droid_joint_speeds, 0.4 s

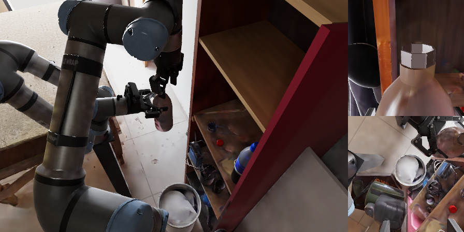R joints -39 -76 -66 -128 90 -74, 293 -92 651, 0 1 -100, 82 58 0, 64. L joints -112 -66 -158 28 109 -6, 333 64 406, 96 -4 -26, -4 -100 0, 82. Camera 113 -574 1194, 23 56 -80, 92 -39 0

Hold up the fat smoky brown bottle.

[0.00, 0.00, 0.00, 0.00, 0.00, 0.00, 0.27, 0.01, 0.00, 0.00, -0.01, -0.01, 0.00, 0.53]
